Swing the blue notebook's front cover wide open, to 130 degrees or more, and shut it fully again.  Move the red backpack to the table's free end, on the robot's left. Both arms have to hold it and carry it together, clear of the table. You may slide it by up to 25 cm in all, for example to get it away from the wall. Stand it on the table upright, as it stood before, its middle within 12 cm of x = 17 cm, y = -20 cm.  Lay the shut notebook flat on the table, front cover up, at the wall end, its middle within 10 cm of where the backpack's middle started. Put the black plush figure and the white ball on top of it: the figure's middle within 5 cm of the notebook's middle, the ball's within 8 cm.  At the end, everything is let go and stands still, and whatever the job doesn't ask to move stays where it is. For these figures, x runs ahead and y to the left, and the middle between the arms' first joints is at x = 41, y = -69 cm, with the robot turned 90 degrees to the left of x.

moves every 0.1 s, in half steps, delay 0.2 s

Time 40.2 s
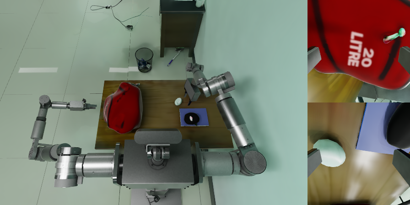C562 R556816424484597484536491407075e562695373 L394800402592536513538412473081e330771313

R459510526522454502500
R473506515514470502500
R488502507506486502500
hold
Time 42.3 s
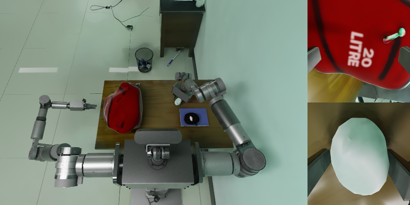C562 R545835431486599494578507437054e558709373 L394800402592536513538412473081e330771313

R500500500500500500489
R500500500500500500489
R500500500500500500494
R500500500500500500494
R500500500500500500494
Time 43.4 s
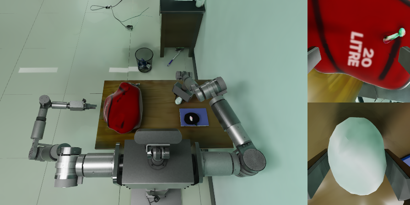C562 R546829431487599494577507437048e558705373 L394800402592536513538412473081e330771313

R499480502
R499494502
hold
hold
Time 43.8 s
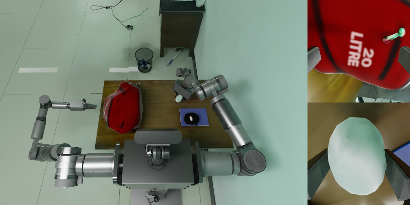C562 R546824431487599494577507437048e558700372 L394800402592536513538412473081e330771313

R521500493500502500500
R541498487500504500500
R572496479500508500500
R593496472500512500500
R600496468500514500500
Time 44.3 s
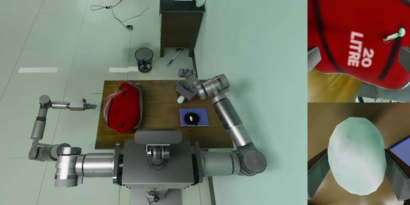C562 R553824428486599494576507435048e560697372 L394800402592536513538412473081e330771313

R599496468500512500500
R589498459500512500500
R578502451500510500500e560458507
R573504448498510499500e567460506
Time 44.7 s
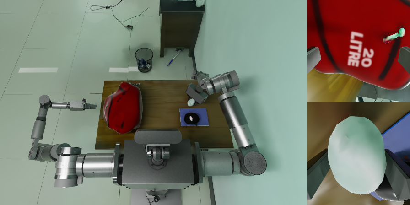C562 R573824420486599495571507429048e569689374 L394800402592536513538412473081e330771313

R568504444499512502500
R551514460499508502500
R532522476
R513532489
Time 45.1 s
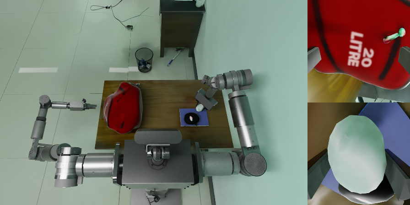C562 R586826410486599496566507425048e579684375 L394800402592536513538412473081e330771313

R504538495
R501530498500502500506e520518510
R501520498e521510508
R499510498500502500514
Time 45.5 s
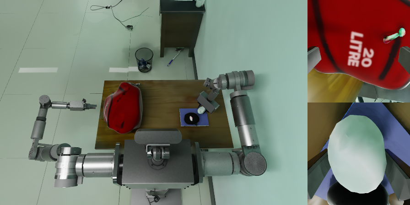C562 R588832409486599496566507425048e583686377 L394800402592536513538412473081e330771313

R501504498500500500508
R500500500500500500510
R500500500500500500508
hold
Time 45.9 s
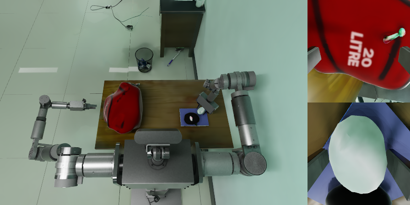C562 R588833409485599497565507425064e584687377 L394800402592536513538412473081e330771313

hold
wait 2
R502490501500500500505
R504478501500500500505
R505460504
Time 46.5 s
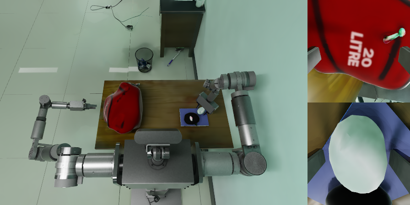C562 R588833409485599497565507425070e584686377 L394800402592536513538412473081e330771313

R507448504
R507432504
R505422505
R502412507
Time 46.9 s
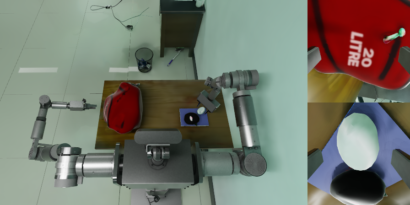C562 R589823409485599496566507425071e584679374 L394800402592536513538412473081e330771313

R503408505
R503424505
R503444505
R501470504
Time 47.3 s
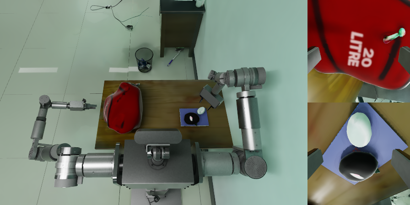C562 R589806409485599496565507425071e584668368 L394800402592536513538412473081e330771313

R499490502
hold
hold
hold
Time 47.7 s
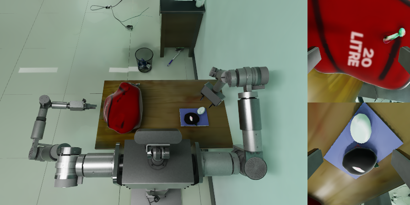C562 R590803409485599497565507425071e583665366 L394800402592536513538412473081e330771313

hold
hold
hold
hold
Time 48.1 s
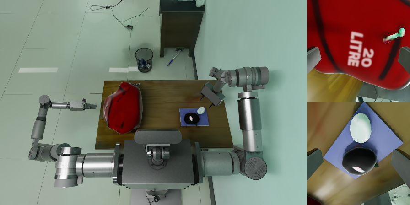C562 R590803409485599497566507425071e583665366 L394800402592536513538412473081e330771313

hold
hold
hold
hold
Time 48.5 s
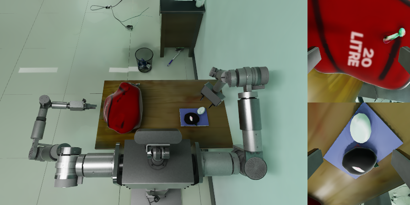C562 R590803409485599497566507425071e583665366 L394800402592536513538412473081e330771313

hold
hold
hold
